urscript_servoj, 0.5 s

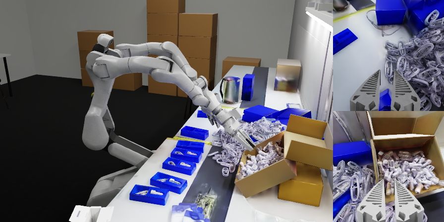R joints 32 -20 -141 -80 157 23 -50, 629 -267 127, 68 -38 -63, -49 -87 -1, 33. L joints -29 25 125 -88 -169 -16 63, 492 166 66, 36 25 -90, 58 -81 0, 45. Base. Camera 268 -1697 836, -5 94 -34, 100 5 0
servoj([0.5625, -0.3551, -2.4635, -1.3926, 2.7385, 0.3947, -0.8759]) # right
rq_move(184) # right
servoj([-0.4989, 0.4311, 2.1776, -1.5406, -2.9514, -0.2817, 1.1055]) # left
rq_move(160) # left
set_base([0.000, 0.000, 0.0000])

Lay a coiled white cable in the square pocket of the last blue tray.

servoj([0.4806, -0.3080, -2.4105, -1.1254, 2.8158, 0.1753, -0.8345]) # right
rq_move(199) # right
set_base([0.000, 0.000, -0.0005])
